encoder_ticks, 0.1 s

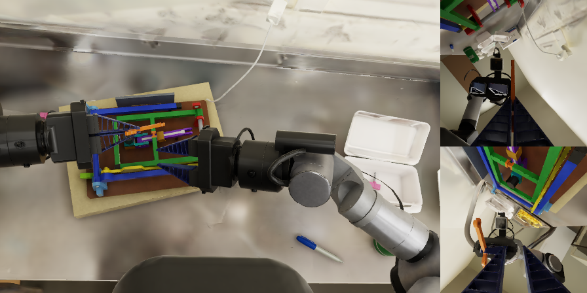R joints -40 -59 40 -119 -101 34 9, 346 30 209, 21 88 -43, -81 -9 -58, 28. L joints -18 39 1 -99 118 70 12, 385 83 245, 22 -96 -14, 86 13 50, 5. Camera 142 10 878, 32 -13 -94, 1 -99 14
1596,1378,2502,699,895,2438,2148,28,1843,2494,2062,922,3387,2842,2185,5

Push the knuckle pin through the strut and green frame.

1608,1352,2564,582,1177,2379,2428,30,1823,2521,2038,916,3359,2828,2118,0
